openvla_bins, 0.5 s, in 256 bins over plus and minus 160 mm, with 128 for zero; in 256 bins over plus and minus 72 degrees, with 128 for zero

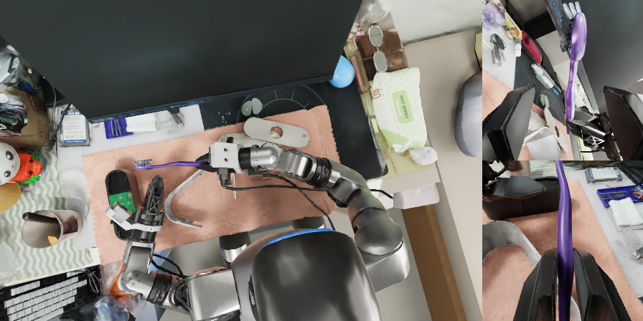R -94 7 641, -93 10 35, -5 -99 14, 12. L -184 46 612, 23 -97 6, 38 3 -92, 53. Camera 750, 0 -8 -100

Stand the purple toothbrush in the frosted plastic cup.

128 128 128 128 128 128 0 138 95 130 129 128 129 80
